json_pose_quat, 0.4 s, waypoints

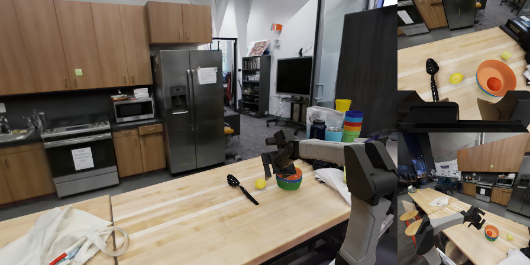R 404 -96 92, 70 -22 -68, -33 -94 -3, 74. Camera -213 547 572, 87 -41 -29, -44 -90 -6
{"arm": {"position": [0.404, -0.096, 0.092], "rotation": [0.050, 0.903, -0.158, 0.396], "gripper": 0.074}}

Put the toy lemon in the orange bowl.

{"arm": {"position": [0.428, -0.071, 0.079], "rotation": [0.055, 0.904, -0.125, 0.406]}}
